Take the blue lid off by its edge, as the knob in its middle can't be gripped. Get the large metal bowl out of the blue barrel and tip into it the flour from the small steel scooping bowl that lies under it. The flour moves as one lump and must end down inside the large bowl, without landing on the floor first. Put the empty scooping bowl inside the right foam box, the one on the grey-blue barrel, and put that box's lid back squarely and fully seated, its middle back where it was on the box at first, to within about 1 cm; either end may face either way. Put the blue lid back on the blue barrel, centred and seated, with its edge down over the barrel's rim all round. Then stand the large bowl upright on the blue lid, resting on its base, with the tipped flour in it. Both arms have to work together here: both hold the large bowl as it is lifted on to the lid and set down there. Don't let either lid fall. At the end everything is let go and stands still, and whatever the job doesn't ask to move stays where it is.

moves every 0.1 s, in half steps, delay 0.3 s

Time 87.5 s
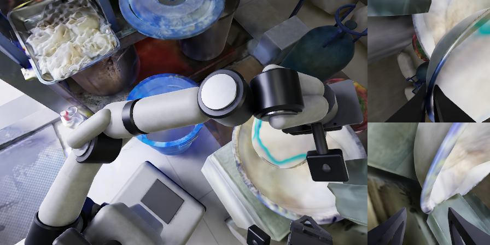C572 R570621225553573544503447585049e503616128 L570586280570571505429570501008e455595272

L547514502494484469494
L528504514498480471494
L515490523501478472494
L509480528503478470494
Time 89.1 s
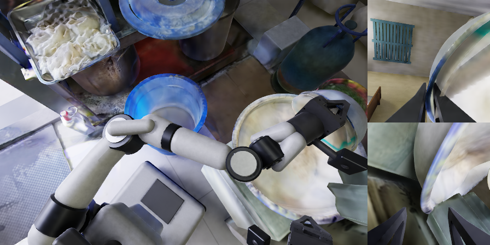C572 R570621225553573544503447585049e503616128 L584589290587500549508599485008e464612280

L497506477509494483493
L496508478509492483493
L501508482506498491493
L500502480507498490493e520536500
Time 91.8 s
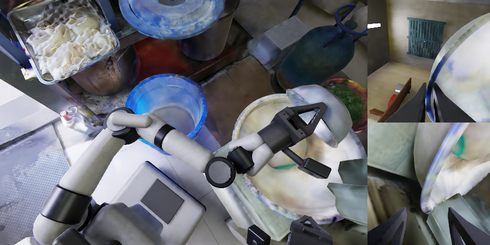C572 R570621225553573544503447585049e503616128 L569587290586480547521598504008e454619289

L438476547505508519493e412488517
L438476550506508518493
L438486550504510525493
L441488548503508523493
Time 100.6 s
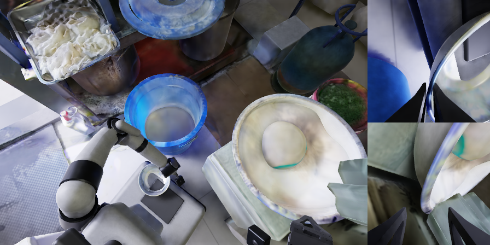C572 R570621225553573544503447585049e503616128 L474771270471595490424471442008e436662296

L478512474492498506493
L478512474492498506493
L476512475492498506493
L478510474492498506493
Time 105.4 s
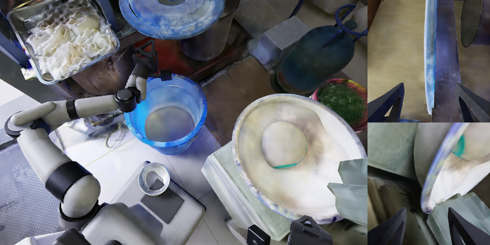C572 R570621225553573544503447585049e503616128 L471639375537491593503600508059e386629290

L485516514
L484520512498498501500
L486524511497498502500
L487520513498500501500
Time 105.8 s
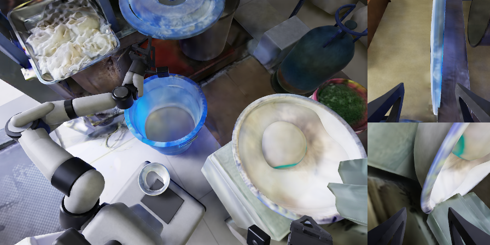C572 R570621225553573544503447585049e503616128 L469638378538487592504599512059e385631290

L489516509
L489522506
L496526501494498502500
L496522501494498502500
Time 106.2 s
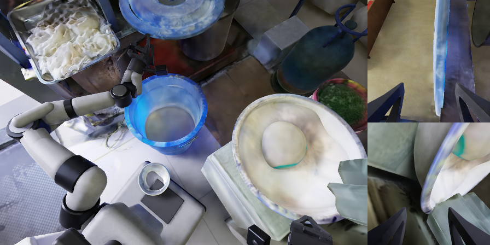C572 R570621225553573544503447585049e503616128 L468637380538484591505599515059e384633290

L496518501494498502500
L496520501493498500500
L497516502
L497514502
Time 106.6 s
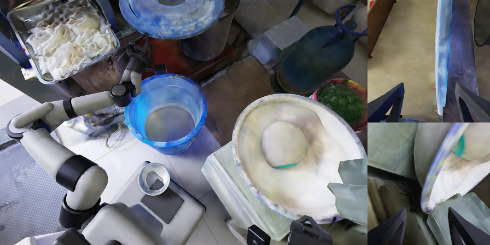C572 R570621225553573544503447585049e503616128 L468638379538485591504599515059e384633290

L498508501
L498504501
hold
hold
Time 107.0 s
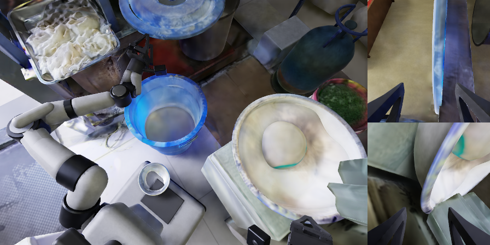C572 R570621225553573544503447585049e503616128 L467639379538486592504599513059e384633290

hold
L509500526
L519500548
L524498557
L525492546e524562522
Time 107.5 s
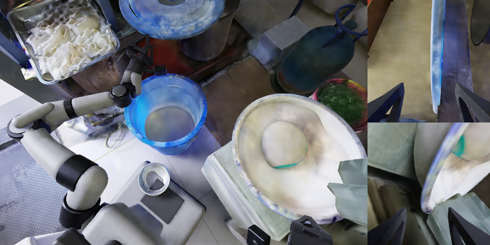C572 R570621225553573544503447585049e503616128 L468641381538488592503599511059e385636291

L522488536e521558517
L512498519
L508518517
L507506520
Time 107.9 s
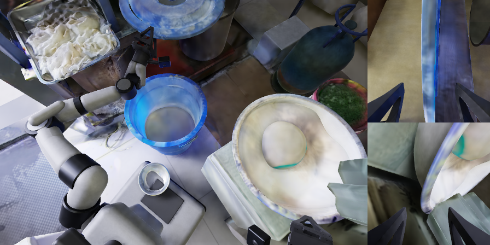C572 R570621225553573544503447585049e503616128 L472637390537486592504599514059e389644295

L509496521
L509494516e512530506
L510490513e511530504
L507496512
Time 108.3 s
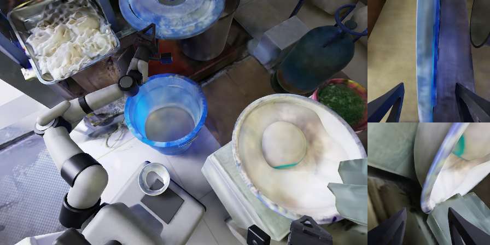C572 R570621225553573544503447585049e503616128 L472642394537489592504599511059e391649296

L509508511
L504500515
L504496509
L504494502503500500481
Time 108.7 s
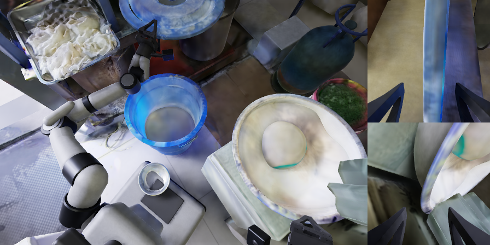C572 R570621225553573544503447585049e503616128 L474641397537488592504599511059e393652297

L503492500503502500481
L503494500501502502490
L500494500
L498494501e500510500
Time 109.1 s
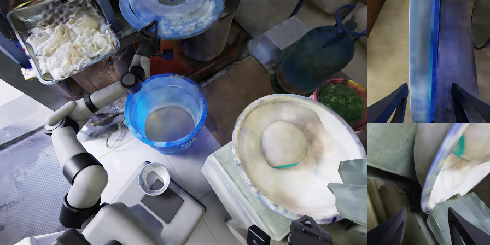C572 R570621225553573544503447585049e503616128 L474641398537488592504599511038e394653298

L498494501e502510499
L500498500503500500481
L506506498500500500481
L503502498500500500490
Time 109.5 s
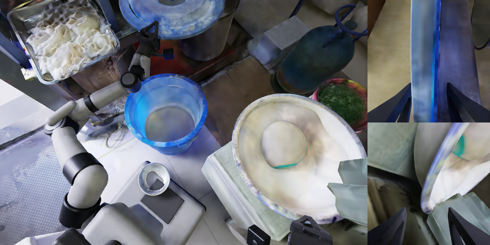C572 R570621225553573544503447585049e503616128 L473639398537487592504599512039e394653298

L500498500
hold
hold
L500502500500500500480
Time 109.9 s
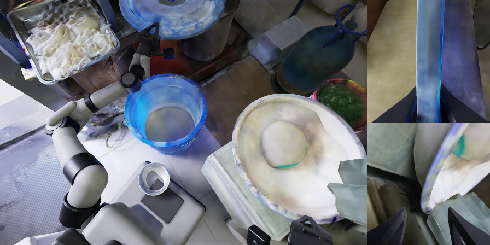C572 R570621225553573544503447585049e503616128 L474640398538488592503599512020e394654298

L500502500500500500480
L500504500500500500483
L500502500500500500483
L498502501500500500484
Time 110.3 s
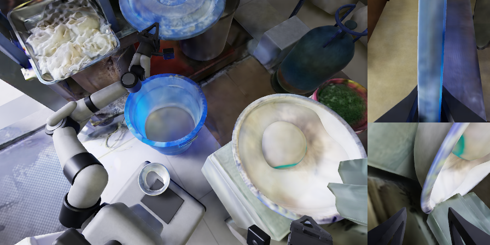C572 R570621225553573544503447585049e503616128 L474640398538488592503599512018e394654298

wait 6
L512478486504504505490
L525456473506510508490
L529444453516520505490
L527442439526526501490
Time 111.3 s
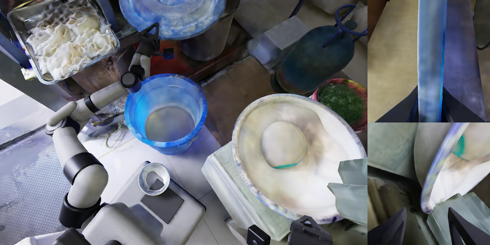C572 R570621225553573544503447585049e503616128 L475640398538488592503599512018e393654297

L509452436532528496490
L492456440534526489490e463514481
L489468443533526487490e467530480
L495490438530528490490
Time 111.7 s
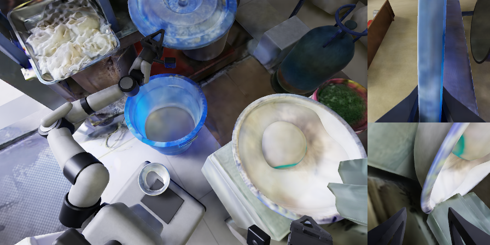C572 R570621225553573544503447585049e503616128 L481640388554483583502598519018e389653295

L500502434527530492490
L495486438530530490490e488580474
L494476436532528486490e506614468
L496492435528528484490
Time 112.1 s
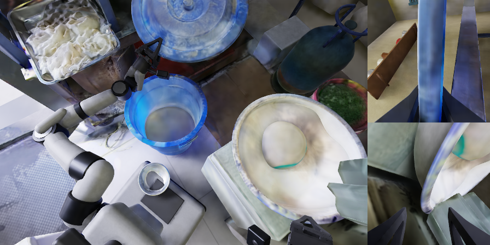C572 R570621225553573544503447585049e503616128 L479641377567467567514594532018e384660291

L492506440523528487490
L489492440526528485490
L481486439525526483490e580616456
L479494433519528483490e590604454
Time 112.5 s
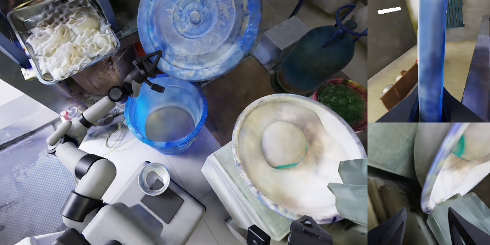C572 R570621225553573544503447585049e503616128 L480643364577454543527586543018e387680284

L484496452513520487490
L482508463502512493490
L473512458499510498490
L472522441496516501490e504534452
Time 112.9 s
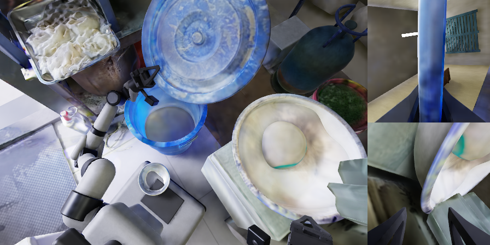C572 R570621225553573544503447585049e503616128 L478647352580445522541579546018e397698275

L487508460498512501490e527534467
L481510469492506499490
L470514467490502503490
L468530454485506507490e491524442
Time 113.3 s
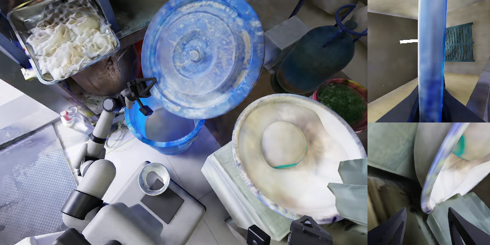C572 R570621225553573544503447585049e503616128 L475655344585450518541583539018e397704267

L485522471489506506490e514522462
L482514476491502502490
L471514475491502502490
L464536467488502507490
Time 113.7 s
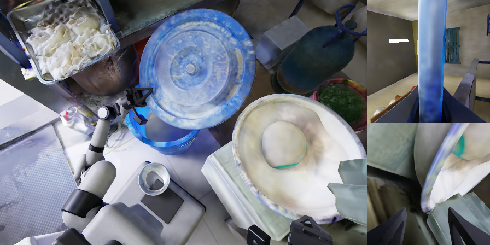C572 R570621225553573544503447585049e503616128 L470664338588459522534589529018e396709257

L481524479492502503490e498508471
L481518485497502502490e505508476
L473518488496500501490
L461540492491496504490
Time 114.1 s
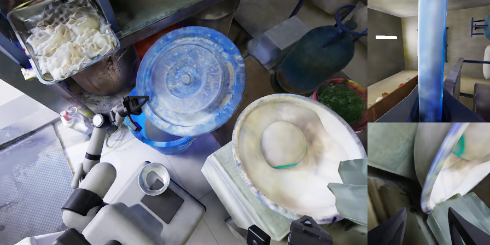C572 R570621225553573544503447585049e503616128 L465674334591467526528594521018e394711248

L476524495494496502490
L476522498497496502490
L472522496498496504490
L464542495494496505490
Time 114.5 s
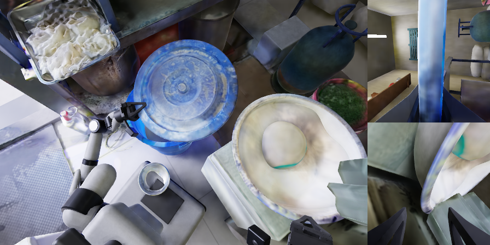C572 R570621225553573544503447585049e503616128 L459683332592474530523596515018e393711242

L476524498
L476520498498496501490e509506488
L472520496500496503490e512506486
L469538499495494504490
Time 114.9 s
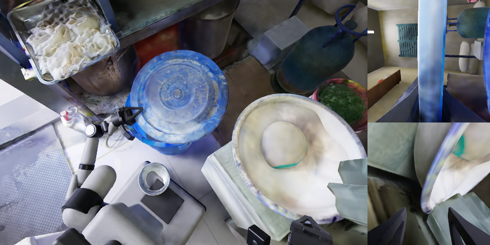C572 R570621225553573544503447585049e503616128 L453694331592482534516598510018e391711238

L477528503497496502490
L481512502500496500490
L486498501503498498490
L484502502500498497490
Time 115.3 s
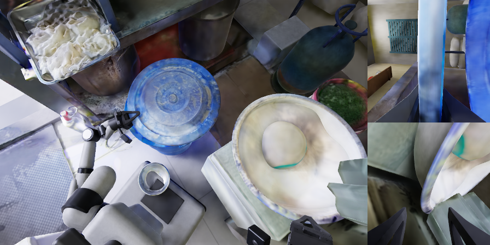C572 R570621225553573544503447585049e503616128 L448704330592489538509599505018e392711234

L486504501500498497490
L490496503503500498490e517508502
L492488503505500496490e519508505
L496486508
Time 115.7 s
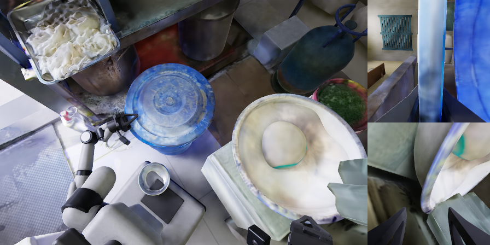C572 R570621225553573544503447585049e503616128 L445708329592493540507600503018e392712232

L498484507505498496490
L495484506
L496482505504500495490
L496484505
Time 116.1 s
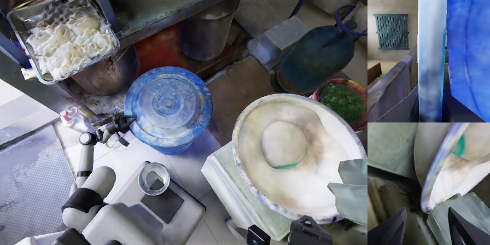C572 R570621225553573544503447585049e503616128 L443711329591495540505600502018e394712232

L499480506504500495490
L501476504505500494490
L502474506506500495490
L504472505506500495490
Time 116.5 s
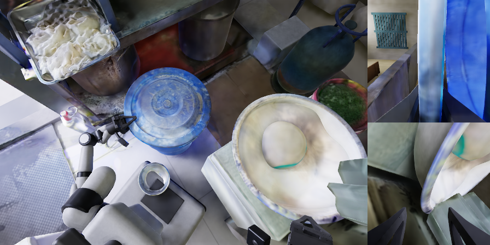C572 R570621225553573544503447585049e503616128 L442713329591496541504600501018e394712231

L505472506506500495490
L505474506506502495490
L502478506505500494490
L501482504504500495490
L500490503
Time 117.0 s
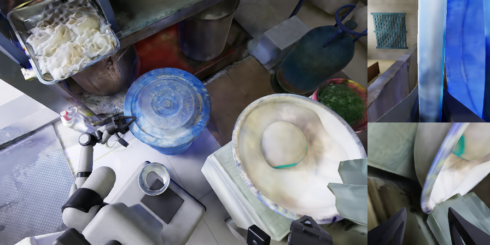C572 R570621225553573544503447585049e503616128 L442712329591496541504600502018e394712231

L501494502
hold
hold
hold
